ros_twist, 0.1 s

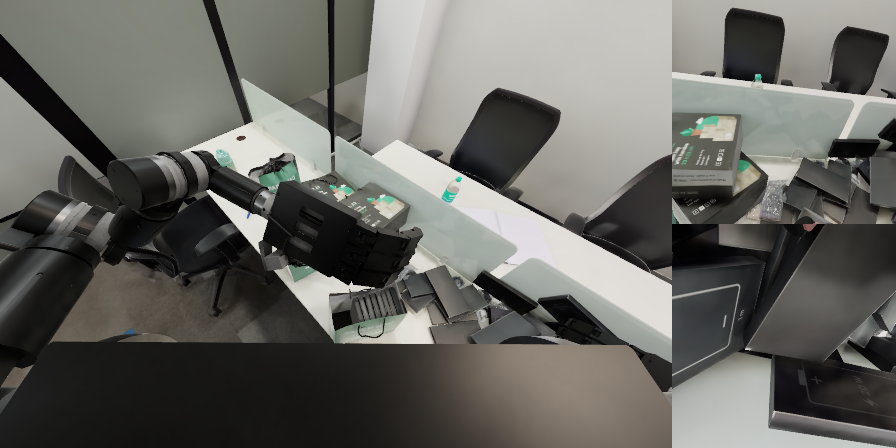R 153 -724 197, -2 66 -75, 100 -2 -4, 102, tips -36 86 165, 27 195 215, 24 223 192, 24 241 161. L 359 -24 541, -34 -27 -90, -20 96 -21, 103, tips -30 -93 163, 21 -203 203, 16 -228 178, 16 -245 146. Base. Camera 113 1 947, 59 0 -81, 1 -100 0

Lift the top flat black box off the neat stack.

right_twist: {linear: {x: 0.000, y: 0.000, z: -0.013}, angular: {x: 0.00, y: 0.00, z: 0.00}}
right_gripper: {position: 0.102}
right_thumb: {thumb_x: 0.000, thumb_y: 0.000, thumb_z: 0.000}
right_index: {index_x: 0.000, index_y: 0.000, index_z: 0.000}
right_middle: {middle_x: 0.000, middle_y: 0.000, middle_z: 0.000}
right_ring: {ring_x: 0.000, ring_y: 0.000, ring_z: 0.000}
left_twist: {linear: {x: 0.000, y: 0.000, z: 0.000}, angular: {x: 0.00, y: 0.00, z: 0.00}}
left_gripper: {position: 0.102}
left_thumb: {thumb_x: 0.000, thumb_y: 0.000, thumb_z: 0.000}
left_index: {index_x: 0.000, index_y: 0.000, index_z: 0.000}
left_middle: {middle_x: 0.000, middle_y: 0.000, middle_z: 0.000}
left_ring: {ring_x: 0.000, ring_y: 0.000, ring_z: 0.000}
cmd_vel: {linear: {x: 0.000, y: 0.000}, angular: {z: 0.00}}
